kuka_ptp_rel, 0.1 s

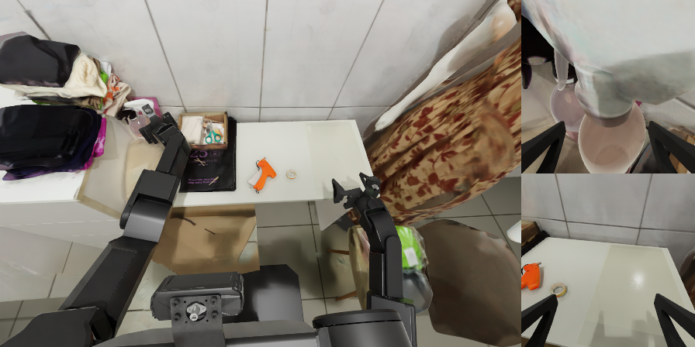R joints 12 29 -21 -105 -37 21 27, 401 -386 168, 95 18 -25, 18 -98 0, 99. L joints 50 -3 -21 38 23 52 -15, 693 320 135, 69 62 -37, 67 -75 0, 82. Camera 108 -59 816, 45 -5 -89, -5 -100 2

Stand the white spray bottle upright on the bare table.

L: PTP_REL {A1 0.01, A2 0.03, A3 0.03, A4 -0.09, A5 -0.01, A6 -0.03, A7 0.02}
L: GRIP(82.1)
